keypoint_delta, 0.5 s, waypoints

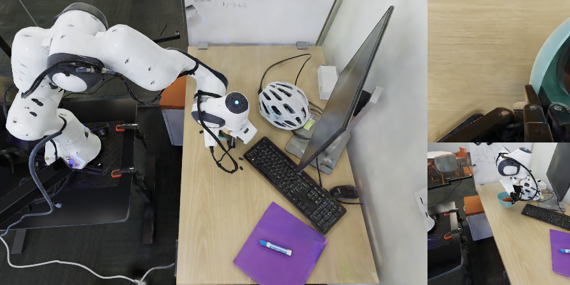R 67 997 526, -2 99 17, -8 -17 98, 4. Camera 1104, 0 89 45, 100 0 0

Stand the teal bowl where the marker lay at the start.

R508534571501500507502501498
